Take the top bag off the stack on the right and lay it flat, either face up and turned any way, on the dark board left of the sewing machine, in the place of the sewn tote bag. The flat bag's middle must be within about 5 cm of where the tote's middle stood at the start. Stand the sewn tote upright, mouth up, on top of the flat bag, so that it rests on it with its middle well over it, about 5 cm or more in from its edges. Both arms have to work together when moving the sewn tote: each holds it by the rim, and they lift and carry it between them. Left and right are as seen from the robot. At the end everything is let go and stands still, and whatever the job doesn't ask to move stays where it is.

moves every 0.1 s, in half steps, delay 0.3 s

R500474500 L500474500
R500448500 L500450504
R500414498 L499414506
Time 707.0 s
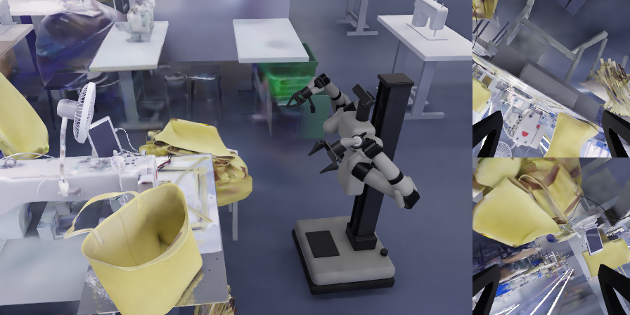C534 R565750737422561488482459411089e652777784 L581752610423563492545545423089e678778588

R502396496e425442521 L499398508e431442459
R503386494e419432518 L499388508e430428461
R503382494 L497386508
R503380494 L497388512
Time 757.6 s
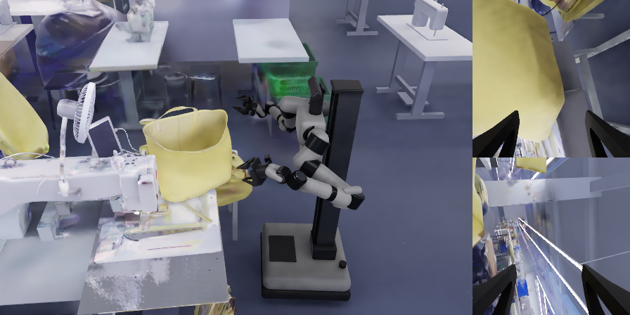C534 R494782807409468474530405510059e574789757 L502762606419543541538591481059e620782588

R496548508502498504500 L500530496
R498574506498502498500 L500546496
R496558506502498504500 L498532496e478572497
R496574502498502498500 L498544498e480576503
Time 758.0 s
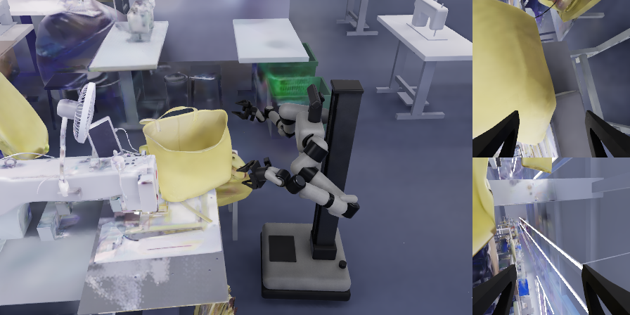C534 R494792808409468474531405510059e573799758 L502767606420543541538590481059e616795587

R496558504500500500500 L498528500
R496536504504496506500 L502524500
R496558502500500500500 L500534498
R494548504504496504500 L498530498
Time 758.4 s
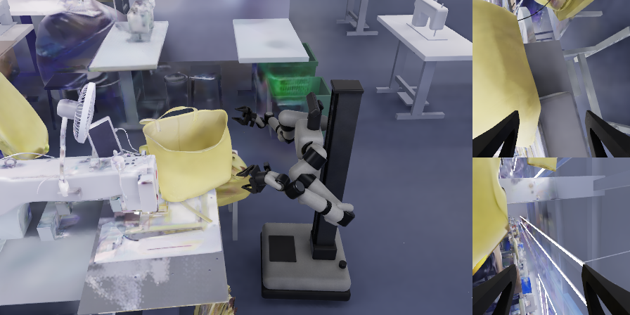C534 R494802809409468475530405510059e573809758 L502773606420543541538590481059e613806586

R496574502498502498500 L500546498
R496558504500500500500 L500532498
R496534504504496506500 L500520498
R496560502500500500500 L500532496
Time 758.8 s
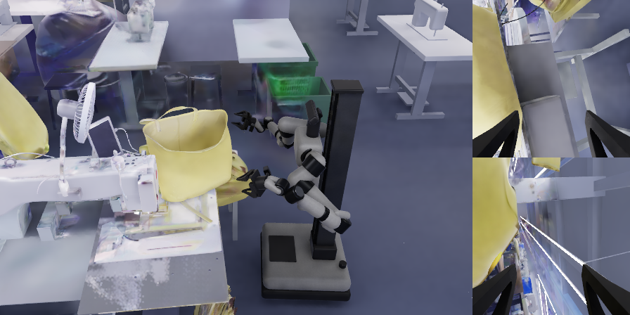C534 R493810809409468474530405510059e573817759 L502777606419542541538591481059e611814585

R496548506504496504500 L500530498
R496574502498502498500 L500550498
R496558504500500500500 L500534498
R496534502502496506500 L500522498
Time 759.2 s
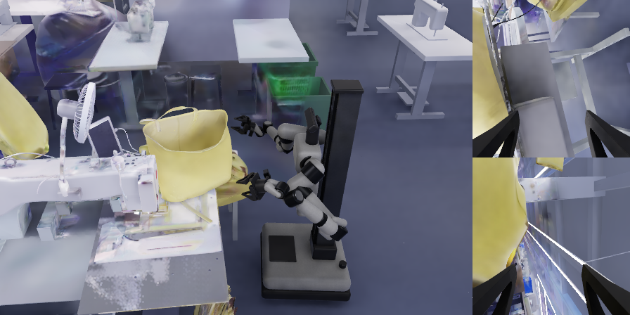C534 R492818810409468474531405509059e572826760 L502783606420543541538590481059e608822582

R494560500500500500500 L500534498
R494548504504498504500 L500532500e495538482
R494568498500500498500 L500550500e508544490
R494554500502496502500 L500538500
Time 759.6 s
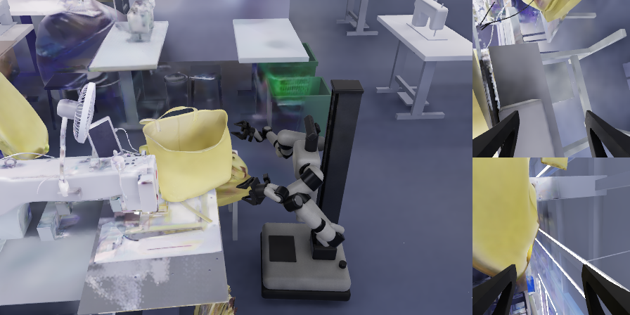C534 R492827811409467474531406509059e572835760 L502787605419542541537591481059e606831580

R492566498500500500500 L500554500
R492550502502498504500 L500536498
R492548502 L500534498
R492546500 L500532500
